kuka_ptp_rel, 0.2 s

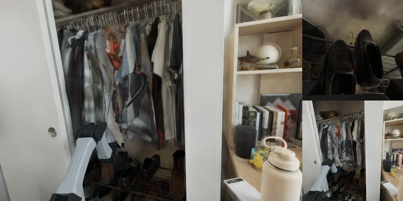R joints 34 146 77 33 22 -6, 490 246 -120, 83 11 -54, 32 -90 30, 38. Camera -111 -440 492, 79 59 -18, 59 -80 -6

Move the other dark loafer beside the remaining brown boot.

PTP_REL {A1 -0.50, A2 1.86, A3 1.20, A4 0.91, A5 0.23, A6 -0.38}
GRIP(36.9)
